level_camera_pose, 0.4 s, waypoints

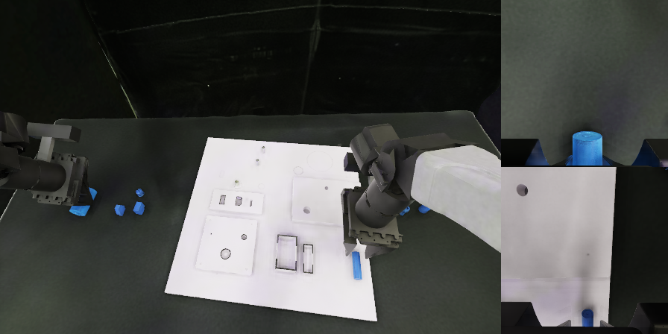R 184 499 141, 0 100 2, 99 1 -15, 34. L -401 509 263, 5 91 42, 99 1 -13, 30. Camera 533, -3 82 56, 100 4 0
R546625285500600502599501485034 L400627316505591542599501487030

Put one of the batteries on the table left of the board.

R546627285500600500599500486034 L400628316504591542599501488000
